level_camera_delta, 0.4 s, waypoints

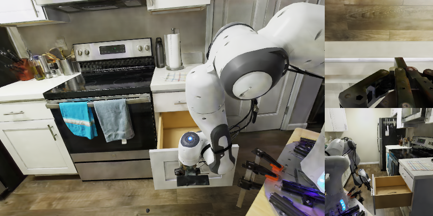R 78 699 576, 0 96 29, -100 -1 1, 0. Camera 326, -3 44 90, 100 7 0

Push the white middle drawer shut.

R501507599508500498501
